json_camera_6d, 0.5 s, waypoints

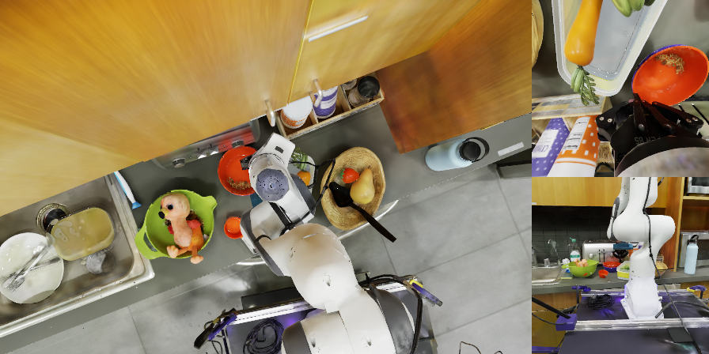R -12 -65 1382, -7 -26 96, -97 24 -1, 0. Camera 1446, 0 -4 -100
{"arm": {"position": [-0.012, -0.065, 1.382], "rotation": [0.230, 0.936, 0.267, -0.971, 0.240, -0.006], "gripper": 0.000}}

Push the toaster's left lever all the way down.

{"arm": {"position": [-0.010, -0.062, 1.378], "rotation": [0.229, 0.936, 0.269, -0.971, 0.240, -0.006], "gripper": 0.000}}
